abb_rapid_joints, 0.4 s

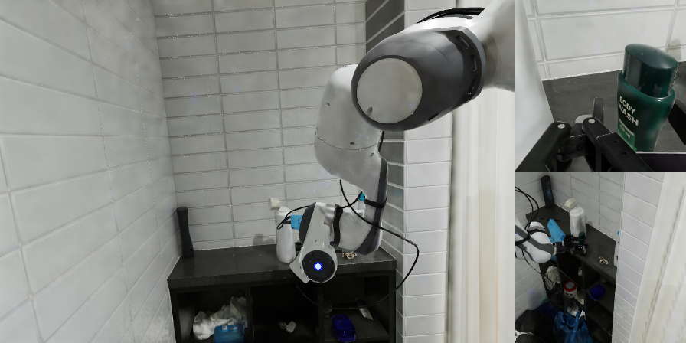R joints 27 49 -26 -107 -119 137 -13, 723 -100 366, 74 -62 -26, -65 -76 -1, 62. Camera 79 439 738, 89 -44 -13, -45 -89 -7
MoveAbsJ [27.0,48.7,-26.2,-107.3,-119.0,136.6,-13.3], vmax, fine, tool0;
g_MoveTo 61.9;

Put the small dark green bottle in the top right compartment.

MoveAbsJ [27.3,48.8,-26.4,-107.2,-118.9,136.5,-13.7], vmax, fine, tool0;
g_MoveTo 62.0;
